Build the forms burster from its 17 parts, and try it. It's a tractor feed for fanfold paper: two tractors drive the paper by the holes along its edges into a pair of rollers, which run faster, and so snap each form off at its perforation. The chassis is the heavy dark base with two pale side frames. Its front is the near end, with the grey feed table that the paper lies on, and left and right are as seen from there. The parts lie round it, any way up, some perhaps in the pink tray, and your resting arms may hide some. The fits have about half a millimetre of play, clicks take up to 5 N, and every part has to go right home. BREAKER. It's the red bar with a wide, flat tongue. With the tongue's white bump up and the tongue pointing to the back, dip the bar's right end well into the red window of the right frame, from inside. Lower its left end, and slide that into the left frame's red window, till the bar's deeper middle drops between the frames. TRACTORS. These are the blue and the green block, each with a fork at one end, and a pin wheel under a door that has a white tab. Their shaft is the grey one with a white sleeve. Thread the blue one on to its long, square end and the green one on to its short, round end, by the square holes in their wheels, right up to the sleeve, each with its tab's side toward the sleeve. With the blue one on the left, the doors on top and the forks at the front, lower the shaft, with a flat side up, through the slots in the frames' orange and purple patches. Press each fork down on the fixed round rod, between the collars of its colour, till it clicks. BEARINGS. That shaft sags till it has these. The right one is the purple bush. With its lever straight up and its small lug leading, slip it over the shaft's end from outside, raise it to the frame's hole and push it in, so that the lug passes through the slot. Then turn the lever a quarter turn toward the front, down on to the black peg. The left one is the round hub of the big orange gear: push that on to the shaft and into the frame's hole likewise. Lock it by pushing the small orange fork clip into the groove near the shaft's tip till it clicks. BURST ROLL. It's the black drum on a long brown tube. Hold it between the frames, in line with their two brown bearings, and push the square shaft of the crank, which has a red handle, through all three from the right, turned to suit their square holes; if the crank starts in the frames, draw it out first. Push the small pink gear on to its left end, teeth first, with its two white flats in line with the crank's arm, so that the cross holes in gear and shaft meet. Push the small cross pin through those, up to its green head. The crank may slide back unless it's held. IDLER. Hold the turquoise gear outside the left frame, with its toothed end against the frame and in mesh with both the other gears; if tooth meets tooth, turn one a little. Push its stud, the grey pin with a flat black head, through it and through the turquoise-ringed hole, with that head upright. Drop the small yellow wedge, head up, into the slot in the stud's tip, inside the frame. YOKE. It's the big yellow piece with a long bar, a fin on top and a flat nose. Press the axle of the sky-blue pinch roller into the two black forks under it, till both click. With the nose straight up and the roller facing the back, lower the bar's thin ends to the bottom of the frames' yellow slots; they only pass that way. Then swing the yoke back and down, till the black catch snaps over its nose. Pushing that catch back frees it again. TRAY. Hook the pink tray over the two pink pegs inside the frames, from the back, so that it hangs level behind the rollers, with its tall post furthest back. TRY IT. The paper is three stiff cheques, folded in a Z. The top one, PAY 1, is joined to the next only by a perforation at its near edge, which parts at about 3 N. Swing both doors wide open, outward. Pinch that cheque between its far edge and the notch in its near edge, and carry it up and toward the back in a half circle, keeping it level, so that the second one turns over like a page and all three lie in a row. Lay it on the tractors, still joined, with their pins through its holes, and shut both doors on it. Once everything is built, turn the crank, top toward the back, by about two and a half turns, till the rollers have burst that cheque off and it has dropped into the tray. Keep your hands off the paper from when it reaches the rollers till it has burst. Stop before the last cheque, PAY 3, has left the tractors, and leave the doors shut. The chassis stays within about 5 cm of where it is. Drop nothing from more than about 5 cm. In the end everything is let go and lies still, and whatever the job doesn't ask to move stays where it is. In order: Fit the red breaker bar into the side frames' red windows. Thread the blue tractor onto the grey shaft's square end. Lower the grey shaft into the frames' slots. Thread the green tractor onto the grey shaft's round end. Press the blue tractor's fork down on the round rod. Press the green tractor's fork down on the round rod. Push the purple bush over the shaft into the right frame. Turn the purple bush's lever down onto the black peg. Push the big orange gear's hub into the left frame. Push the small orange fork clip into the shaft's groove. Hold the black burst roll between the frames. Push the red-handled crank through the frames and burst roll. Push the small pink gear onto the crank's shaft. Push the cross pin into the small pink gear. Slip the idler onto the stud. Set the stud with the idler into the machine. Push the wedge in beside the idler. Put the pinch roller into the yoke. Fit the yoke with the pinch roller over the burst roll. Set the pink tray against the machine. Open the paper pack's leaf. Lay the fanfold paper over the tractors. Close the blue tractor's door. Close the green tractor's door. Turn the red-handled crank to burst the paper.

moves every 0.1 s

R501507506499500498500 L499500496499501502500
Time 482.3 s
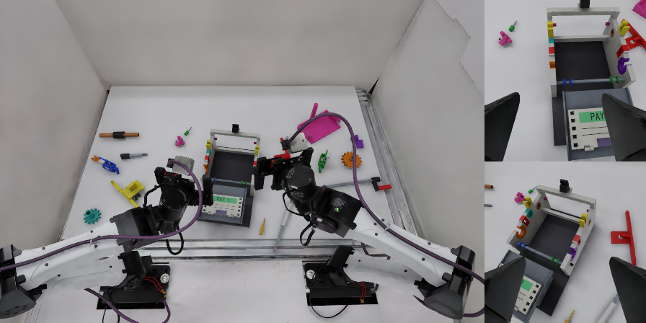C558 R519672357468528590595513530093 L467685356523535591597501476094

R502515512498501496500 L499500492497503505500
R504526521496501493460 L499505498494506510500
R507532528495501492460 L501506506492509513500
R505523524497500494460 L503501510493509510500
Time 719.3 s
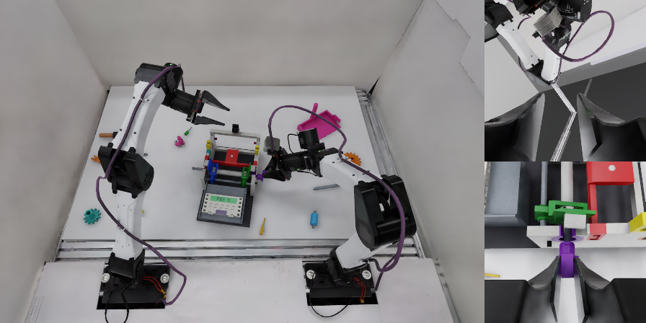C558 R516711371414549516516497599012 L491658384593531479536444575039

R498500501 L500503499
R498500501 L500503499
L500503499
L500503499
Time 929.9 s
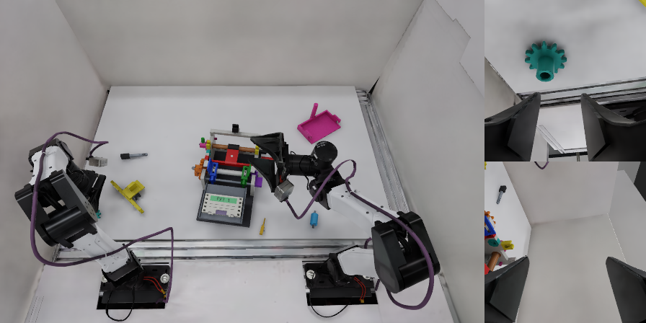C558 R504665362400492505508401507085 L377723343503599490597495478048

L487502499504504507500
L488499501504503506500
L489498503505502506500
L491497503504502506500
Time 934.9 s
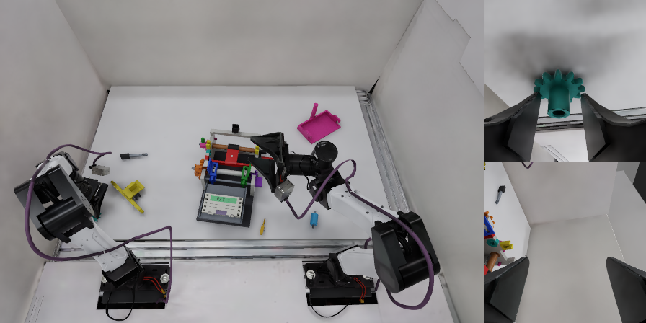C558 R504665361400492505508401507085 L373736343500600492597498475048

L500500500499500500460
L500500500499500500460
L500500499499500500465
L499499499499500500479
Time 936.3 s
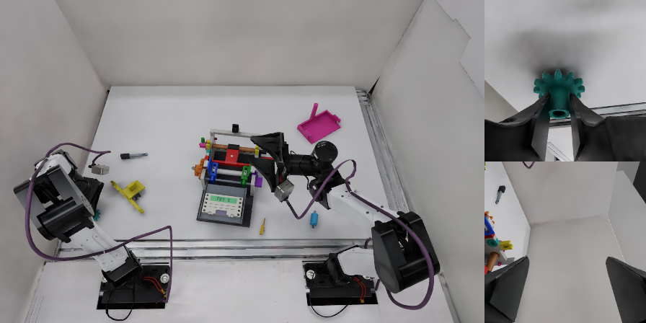C558 R504665361400492505508401507085 L373734344501600492597497475022

L514464533514503500490
L521465542518504499490
L523470543520504498490
L524472545521503498490
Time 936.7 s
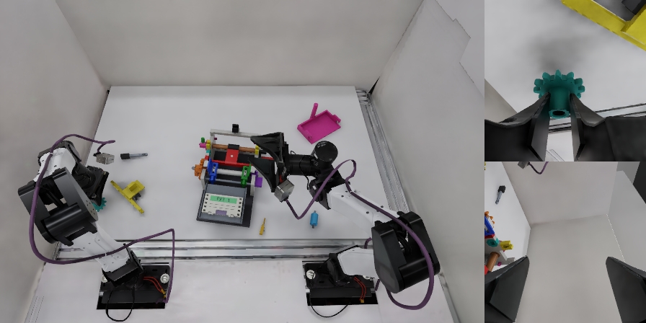C558 R504665361400492505508401507085 L378729352503600502595498469022

L523472548523503498490
L523471549524503498490
L525469550525504497490
L527469549524504496490
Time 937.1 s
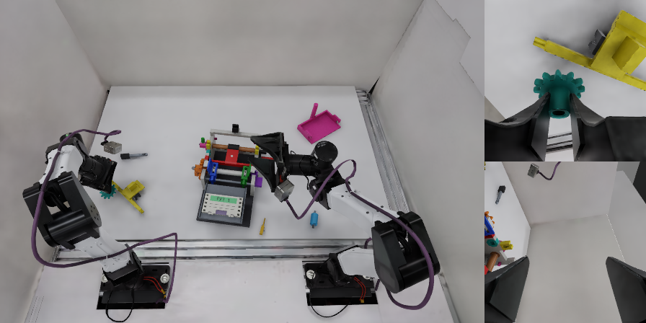C558 R504665361400492505508401507085 L387725364508598518593499463022

L529469546523505496490
L532467545523505495490
L533465544524506494490
L533465541524506493490
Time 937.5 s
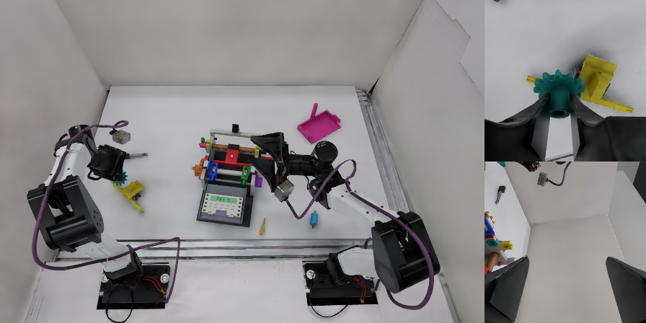C558 R504665361400492505508401507085 L397720374515593533590501457022

L536464539523507492490
L539464536523508492490
L540465533521508492490
L541463530521509491490
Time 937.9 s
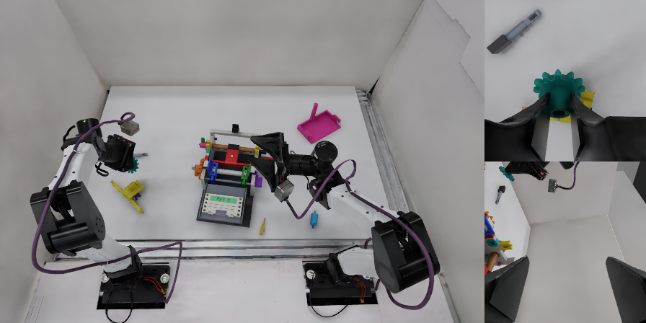C558 R504665361400492505508401507085 L407714383524586545586502449022

L542461528521509490490
L541462525520509490490
L544460522520510489490
L545459520520511489490
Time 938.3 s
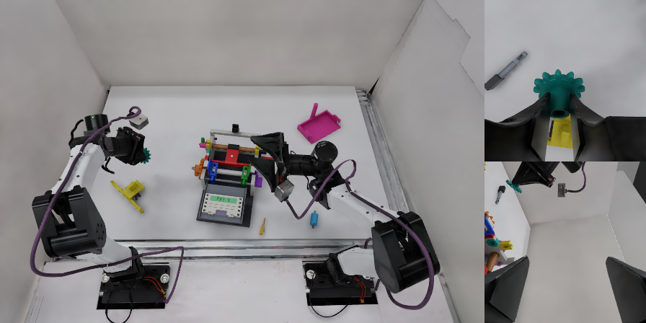C558 R504665361400492505508401507085 L419707388535577552581502442022

L544459518519511489490
L545457515519512489490
L546455512519513489490
L545456509519512489490
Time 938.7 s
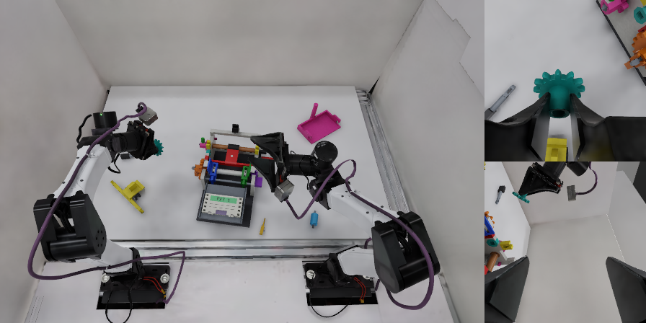C558 R504665361400492505508401507085 L431700391548568556574503433022

L546454506519513488490
L546454503518514488490
L544454502517514488490
L544454498517515488490
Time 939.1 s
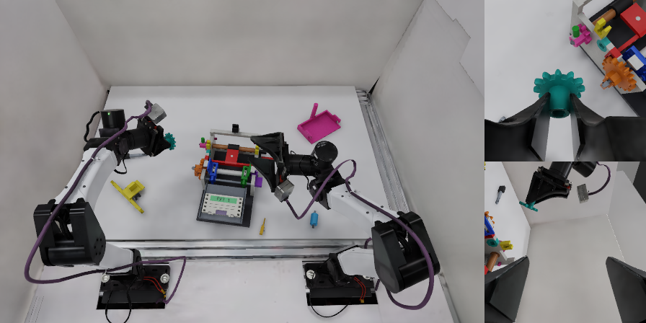C558 R504665361400492505508401507085 L443692391561557556566504425022

L545453494517515488490
L543455492516515489490
R496500500 L543453489516516489490
R493500500 L543453486516517488490
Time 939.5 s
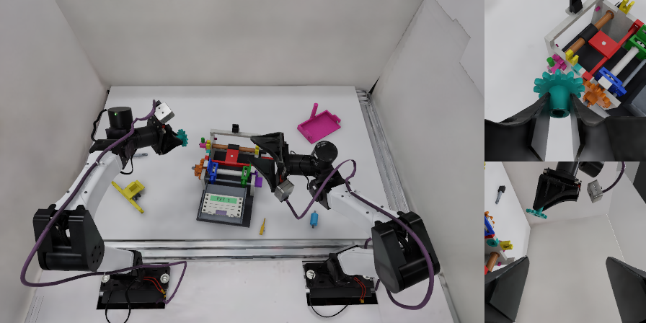C558 R504665362400492505508401507085 L455685389572546552555506417022

R490500500 L539456485515516489490
R488501500 L540456481515517489490
R486501501 L539455478515517489490
R487502502 L536457477514516489490
